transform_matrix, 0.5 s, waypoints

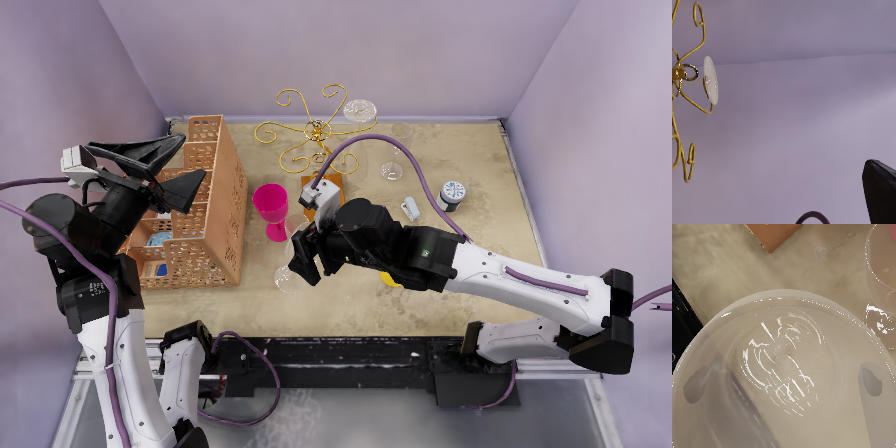R 154 66 267, 40 78 -49, 78 -56 -26, 68. L 243 248 432, 93 -36 5, -7 -2 100, 87. Camera -112 11 859, 48 -1 -88, 0 -100 0
right matrix: 0.479 0.784 0.395 0.154 0.282 -0.564 0.776 0.066 0.831 -0.260 -0.491 0.267; gripper: 0.068
left matrix: 0.361 -0.069 0.930 0.243 0.931 -0.025 -0.364 0.248 0.048 0.997 0.055 0.432; gripper: 0.087

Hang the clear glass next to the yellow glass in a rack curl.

right matrix: 0.628 0.541 0.559 0.179 -0.170 -0.606 0.777 0.069 0.759 -0.584 -0.289 0.311; gripper: 0.054
left matrix: 0.345 -0.014 0.938 0.257 0.938 0.000 -0.345 0.229 0.005 1.000 0.013 0.413
